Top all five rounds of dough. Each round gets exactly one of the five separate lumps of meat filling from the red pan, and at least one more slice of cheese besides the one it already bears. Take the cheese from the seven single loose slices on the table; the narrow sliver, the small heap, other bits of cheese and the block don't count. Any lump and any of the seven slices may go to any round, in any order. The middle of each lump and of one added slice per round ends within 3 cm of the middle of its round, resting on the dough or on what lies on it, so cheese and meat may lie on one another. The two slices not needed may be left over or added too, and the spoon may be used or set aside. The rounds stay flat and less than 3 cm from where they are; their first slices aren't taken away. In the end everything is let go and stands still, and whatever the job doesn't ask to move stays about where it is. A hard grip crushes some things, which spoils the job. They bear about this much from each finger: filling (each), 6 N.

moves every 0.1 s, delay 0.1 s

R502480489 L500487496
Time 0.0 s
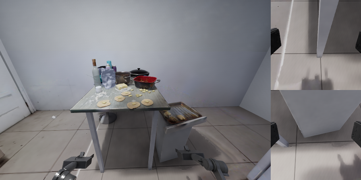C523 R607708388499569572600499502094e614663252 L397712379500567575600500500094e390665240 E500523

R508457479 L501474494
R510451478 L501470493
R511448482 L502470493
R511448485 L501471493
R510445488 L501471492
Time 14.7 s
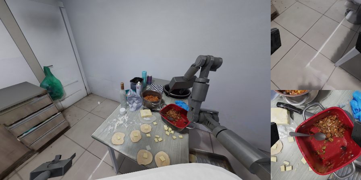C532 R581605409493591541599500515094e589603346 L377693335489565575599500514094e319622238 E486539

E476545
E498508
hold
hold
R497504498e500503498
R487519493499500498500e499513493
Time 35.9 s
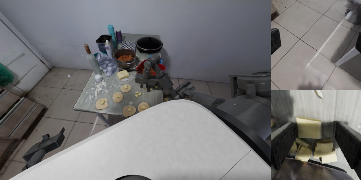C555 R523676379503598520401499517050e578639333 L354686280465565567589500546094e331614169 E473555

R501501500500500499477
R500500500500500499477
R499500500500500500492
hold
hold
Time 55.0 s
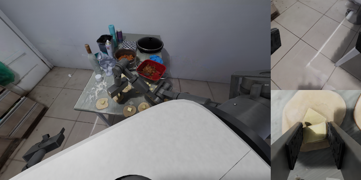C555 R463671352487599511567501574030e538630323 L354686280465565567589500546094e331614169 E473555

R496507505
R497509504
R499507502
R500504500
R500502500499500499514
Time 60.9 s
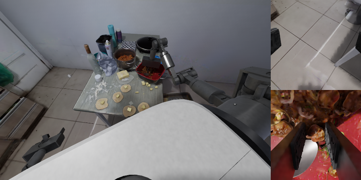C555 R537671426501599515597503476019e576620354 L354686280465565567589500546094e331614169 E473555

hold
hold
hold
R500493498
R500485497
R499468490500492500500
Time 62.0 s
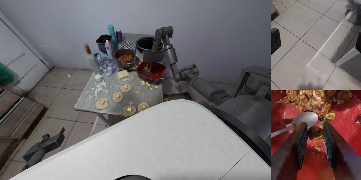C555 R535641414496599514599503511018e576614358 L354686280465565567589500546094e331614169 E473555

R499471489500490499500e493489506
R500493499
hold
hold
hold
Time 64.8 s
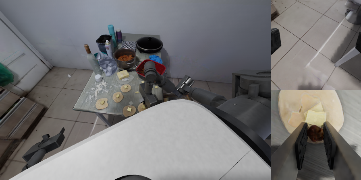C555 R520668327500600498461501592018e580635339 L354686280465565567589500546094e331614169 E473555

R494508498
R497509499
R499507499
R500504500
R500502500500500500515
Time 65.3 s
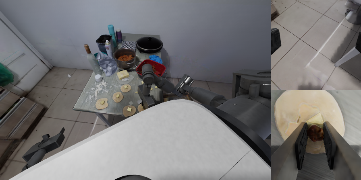C555 R518672327500600499461501592018e580635340 L354686280465565567589500546094e331614169 E473555

R500501500500500500515
hold
hold
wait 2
R500492500
R500485500
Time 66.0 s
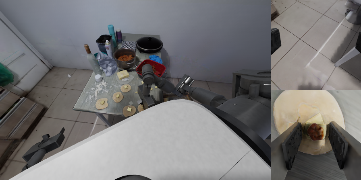C555 R518672327501600499461501592033e580634341 L354686280465565567589500546094e331614169 E473555

R501476520501508501500
R502470539502515503500e505480522
R503468545502517504500e508478525
R504468546502516504500
R504469545503516503500
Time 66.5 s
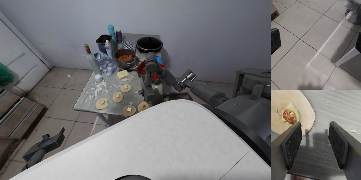C555 R519655346495600502487497599033e580625350 L354686280465565567589500546094e331614169 E473555

R504469544502517503500
R504468545502517503500
R504468545502517503500
R503468544502517503500
R504469545502517503500
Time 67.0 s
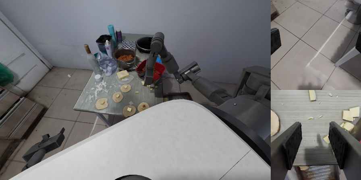C555 R521640368492599507516494599033e581616358 L354686280465565567589500546094e331614169 E473555

R502482525501510501500
R500495506
hold
hold
hold
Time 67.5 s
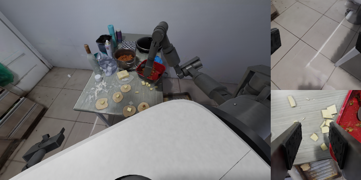C555 R521635376491599510526493596033e581611361 L354686280465565567589500546094e331614169 E473555

R498499504500501501500e500500500
R492499517500506503500e497501499
R485501533500512506500e493501498
R483503547500517507500e490501497
R487508558500521506500e486501497
R494516563500522504500e484501496
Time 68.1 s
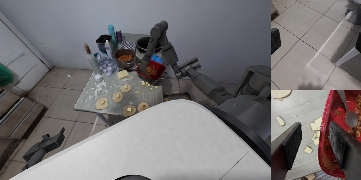C555 R515637399485598514553496585033e576611360 L354686280465565567589500546094e331614169 E473555

R503524563500521501500e484501496
R512531558500520498500e484501495
R519538549499518496500e484501495
R522539537499515495500e486501495
R522537525498511494500e488501496
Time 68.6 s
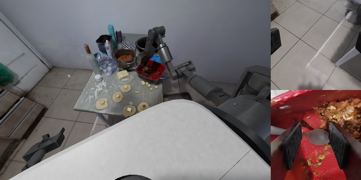C555 R522654425494598516577494564033e569612358 L354686280465565567589500546094e331614169 E473555

R518529516498507494500e491499498
R510517507499503496500e495499499
R504506503e498500499
hold
hold
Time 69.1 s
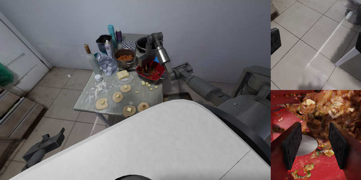C555 R527663429502599514580490559033e566612357 L354686280465565567589500546094e331614169 E473555

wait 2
R500505500
R499510500
R499512501
R500512501499500501500
R500511501
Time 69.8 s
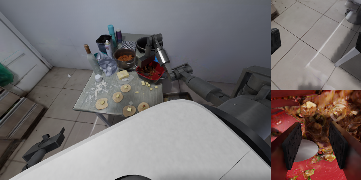C555 R527667429501599515580491559033e566613356 L354686280465565567589500546094e331614169 E473555

R500511501
R500508501
R500505501e494503496
R500502500500500500484e494502496
R499500499500500500484
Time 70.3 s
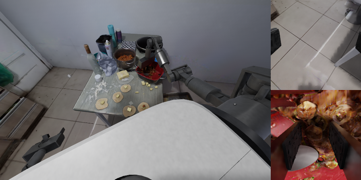C555 R527671430500599514580491559023e565614355 L354686280465565567589500546094e331614169 E473555

R500500500500500500494
hold
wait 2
R500492499
R500485498
R497468490500493500500
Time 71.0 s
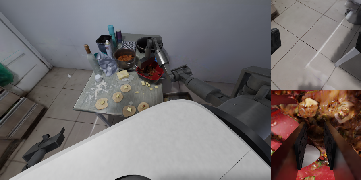C555 R527669428501599513580491559019e565613356 L354686280465565567589500546094e331614169 E473555

R495454483499485499500
R494449482499483499500
R494450482499483500500
R494449481499483500500
R494450481499484499500e489481508
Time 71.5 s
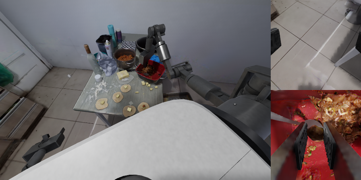C555 R524640418498599510555493583019e563608359 L354686280465565567589500546094e331614169 E473555

R496472490500491499500e490489503
R498493498
hold
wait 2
R493505492500496500500e498505497
R475517468500485498500e493518487
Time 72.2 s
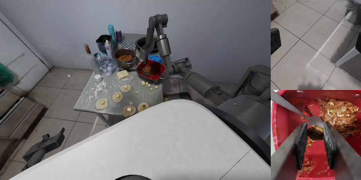C555 R520636413497599511546491588019e560609356 L354686280465565567589500546094e331614169 E473555

R454533433500472495500e488533474
R443546399499460494500e485544463
R444551371496451495500e484548453
R457550355494449495500e486547448
R475541357494452496500e490540450
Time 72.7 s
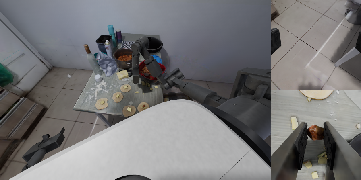C555 R495659351499600505466495594019e554626340 L354686280465565567589500546094e331614169 E473555

R491529381494461497500e494530458
R499516426495476499500e497518473
R501506473498491500500e499507489
R501501496
hold
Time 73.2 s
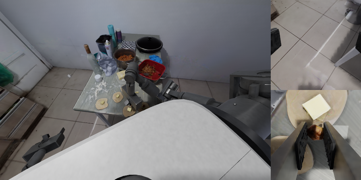C555 R494666324500600499439501579019e552636327 L354686280465565567589500546094e331614169 E473555

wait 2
R496502497
R492504495
R492505495
R492505495
R493506495
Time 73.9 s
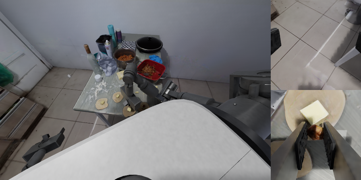C555 R491667323500600500439500579019e551636326 L354686280465565567589500546094e331614169 E473555

R494507495e499499502
R495509496e502499503
R497510498
R499507499
R500504500
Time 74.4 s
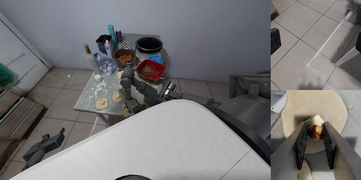C555 R488671321500600500439500579019e551636326 L354686280465565567589500546094e331614169 E473555

R500502501500500500514
R500500500500500500514
hold
hold
hold
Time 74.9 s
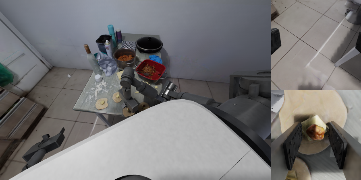C555 R488672321500600500439500579032e551636327 L354686280465565567589500546094e331614169 E473555

hold
R500493500
R500485500
R502477519501507500500
R504470539501515500500
R505468545502517501500
R506468544502517501500
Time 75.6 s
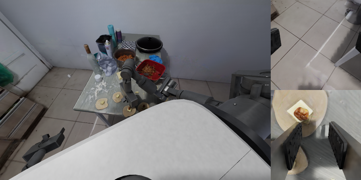C555 R490660333500600501453499588032e548630332 L354686280465565567589500546094e331614169 E473555

R506469544502517501500
R505468545502517501500
R506468544502517501500
R505468545503517501500
R505468545503517501500
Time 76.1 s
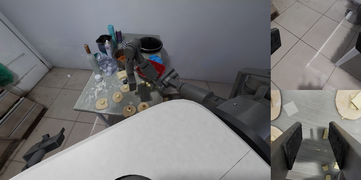C555 R493644357499600505484495599032e547618345 L354686280465565567589500546094e331614169 E473555

R506468544502517501500
R506468544502517501500
R506467545503517502500
R503481525502509501500
R500495506
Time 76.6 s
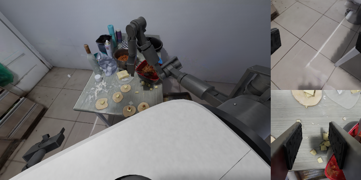C555 R496628380499600510514491599032e547605354 L354686280465565567589500546094e331614169 E473555

hold
hold
hold
R503504508500502501500e504502501
R510514530499507503500e514505504
R523527556499513504500e526509507
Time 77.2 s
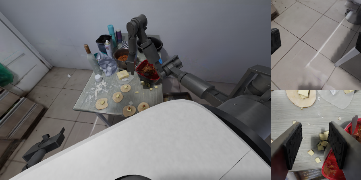C555 R498632388497600509520492598032e552606356 L354686280465565567589500546094e331614169 E473555

R542539576500518504500e537511508
R561547584501520502500e543512507
R577552581502519500500e544511506
R581549569503517499500e542511503
R573540550503514498500e534507502
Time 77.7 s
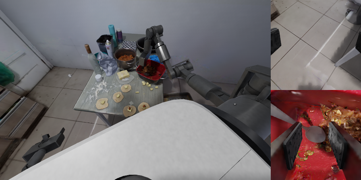C555 R533657429499599513551489585032e569610359 L354686280465565567589500546094e331614170 E473555

R548525528502508498500e522504501
R519509510e508501501
R504501502
hold
hold
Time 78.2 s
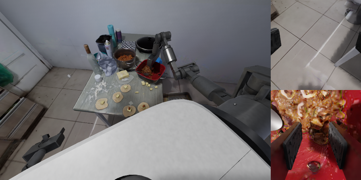C555 R542663433502599513555488583032e576612359 L354686280465565567589500546094e331614169 E473555

hold
R499506501
R498511503
R498512503
R499512503
R499512502
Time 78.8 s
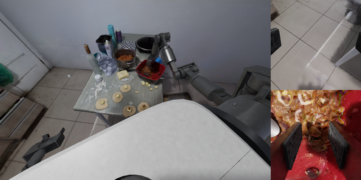C555 R541666435500599515555487582032e575613359 L354686280465565567589500546094e331614169 E473555

R500512501
R500508501
R500504500e493500498
R500502500499500500484e493500498
R500501500499500500484
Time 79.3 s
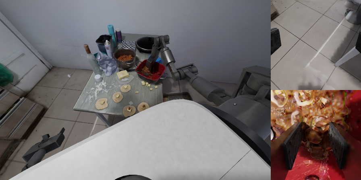C555 R541671435501599514555488583021e574614358 L354686280465565567589500546094e331614169 E473555

R500499500500500500495
hold
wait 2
R500493499
R500485498
R487476485497493500500
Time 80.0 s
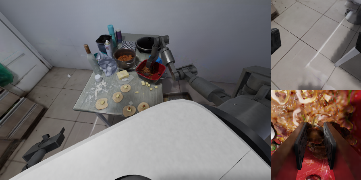C555 R541669434501599513555488583019e572613358 L354686280465565567589500546094e331614169 E473555

R473470472495486499500
R468469469495484499500
R468469469494484500500
R468469469494484500500
R468468469495483499500e472487499
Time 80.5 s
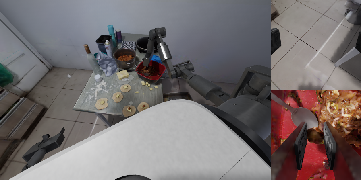C555 R526652418500600502529498596019e564608359 L354686280465565567589500546094e331614169 E473555

R468468469497486499500e470489497
R468469469498490500500
R468469469499495500500
R468468469
R481482482
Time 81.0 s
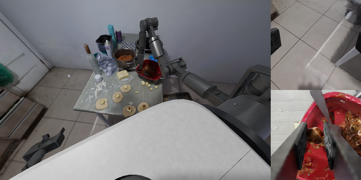C555 R509635401500600499514501599019e552603358 L354686280465565567589500546094e331614169 E473555

R495496495
hold
hold
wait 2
R486521490e495511491
R454567462501500499500e487538469
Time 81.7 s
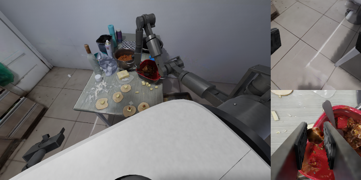C555 R505635399500600500514500599019e547605354 L354686280465565567589500546094e331614169 E473555

R432597432e483555451
R445578435499498501500e487543456
R478535468e495519479
R498506493
hold
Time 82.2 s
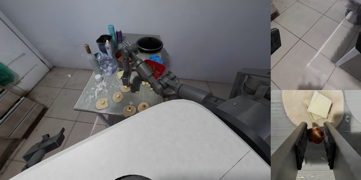C555 R485667376501600499512501599019e543620340 L354686280465565567589500546094e331614169 E473555

hold
hold
R495501501
R491503503499501499500
R489504503
R489505503
